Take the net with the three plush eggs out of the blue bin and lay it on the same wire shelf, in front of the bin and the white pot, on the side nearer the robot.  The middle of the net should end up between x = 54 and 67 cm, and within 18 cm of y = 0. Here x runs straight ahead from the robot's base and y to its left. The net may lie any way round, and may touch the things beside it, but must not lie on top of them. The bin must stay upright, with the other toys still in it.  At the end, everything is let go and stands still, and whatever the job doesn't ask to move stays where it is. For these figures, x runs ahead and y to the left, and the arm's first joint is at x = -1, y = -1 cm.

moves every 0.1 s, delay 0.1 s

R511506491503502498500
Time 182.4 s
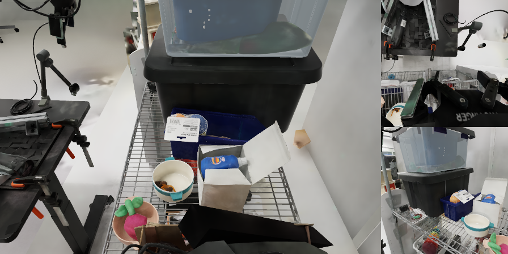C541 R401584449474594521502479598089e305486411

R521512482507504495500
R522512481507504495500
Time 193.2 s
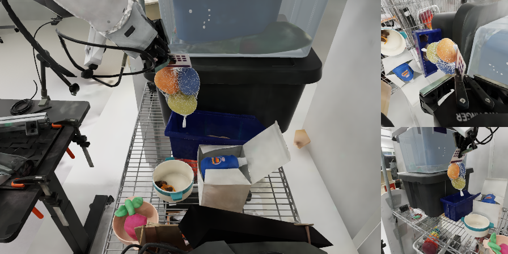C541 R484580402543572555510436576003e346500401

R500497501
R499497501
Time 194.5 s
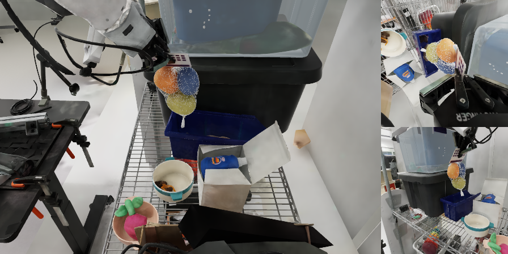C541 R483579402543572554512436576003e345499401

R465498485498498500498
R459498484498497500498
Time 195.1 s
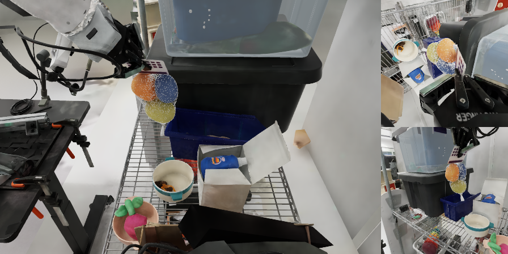C541 R468580394542575551513439578003e335494400

R461524483498496500498
R469532484498497499498
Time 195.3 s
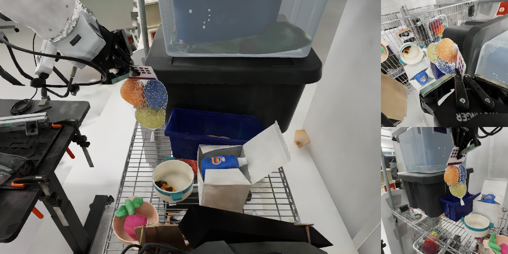C541 R462583391541576551513440579003e331492400

R477538485498497499498
R487543486498498499498
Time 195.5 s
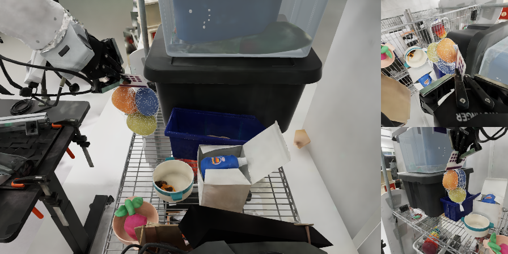C541 R457588388539577550513441580003e330492400

R494544487
R501546487499499497498
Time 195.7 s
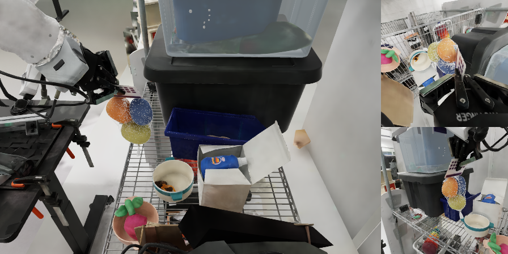C541 R453595386538578549513443581003e331492399

R505535489500499497498
R507536490500499497498
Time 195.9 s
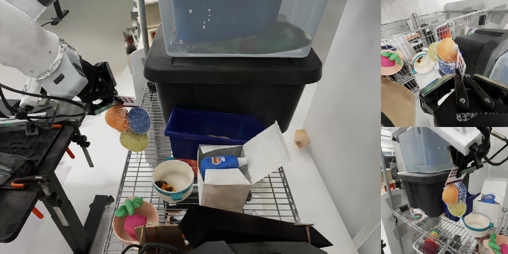C541 R452600385538579549513443581003e332493399

R508538491500499497498
R508540491499499497498
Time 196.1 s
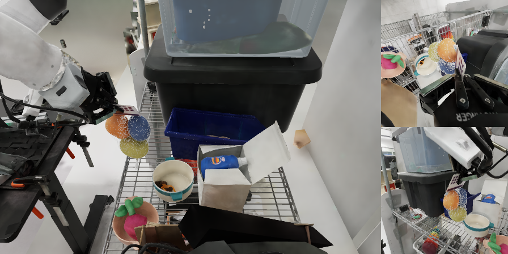C541 R451606384538579548513444582003e335494398

R509538506498500497498
R510535520498500497498
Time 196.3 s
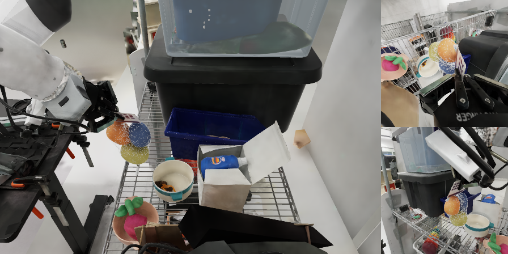C541 R451611383538580548513445582003e337495398

R510524525498499497498
R510518534498499498498
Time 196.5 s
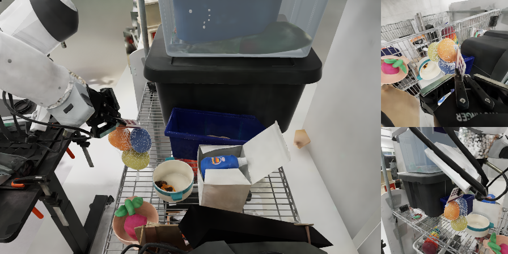C541 R451617386538580546513446583003e340496398

R511513538497499498498
R510509534498500497498
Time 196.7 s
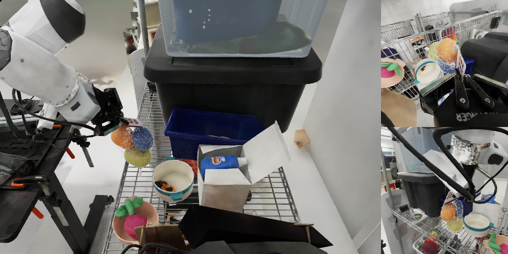C541 R452619391537581545512447584003e341497400

R510512536497501498498
R508515538497501499498
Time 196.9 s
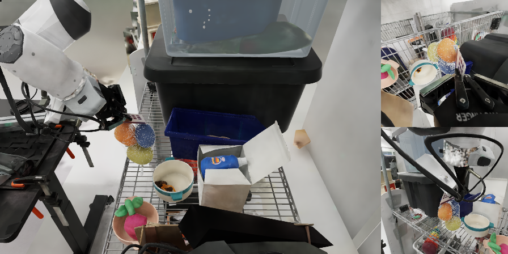C541 R453621397537582544511449585003e341497401

R507514532497502499498
R507520534496502500498
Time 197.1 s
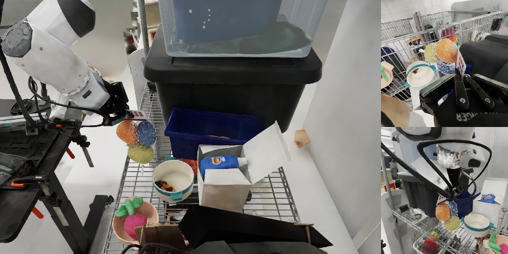C541 R453622402537583542510451587003e341497403

R508525534495502500498
R508525530495502500498
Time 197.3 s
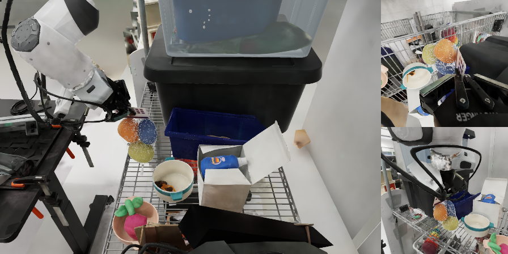C541 R453624407537584540510454588003e342497405

R508532528493502501498
R508538526492503501498
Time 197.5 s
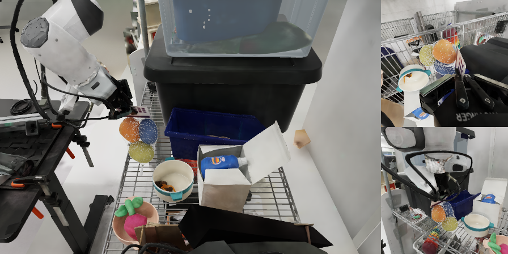C541 R453627412537585537510457590003e344498407

R508537522493503501498
R509542520492503501498
